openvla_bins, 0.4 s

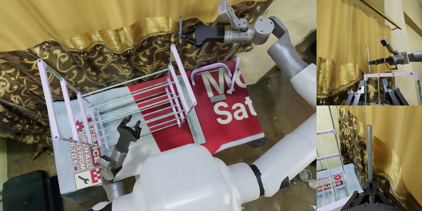R 86 -246 754, -98 -4 20, 8 -97 22, 6. L -89 56 779, 39 -80 -45, 84 51 -19, 31. Camera 1231, 0 -24 -97

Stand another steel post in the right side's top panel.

115 132 123 127 110 130 0 128 128 128 128 128 128 108
